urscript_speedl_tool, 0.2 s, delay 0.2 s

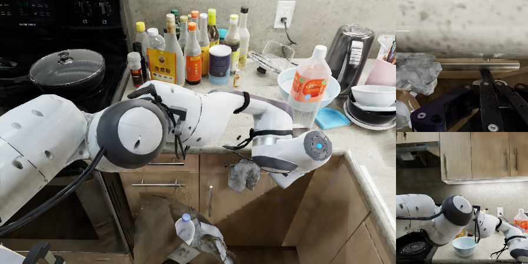R 278 747 606, 2 87 50, 100 -1 -1, 0. Camera 655, 0 68 73, 100 0 0

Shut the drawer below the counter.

speedl(in_tool([0.001, 0.000, 0.000, 0.00, 0.00, 0.00]), a=5)
rq_move(254)
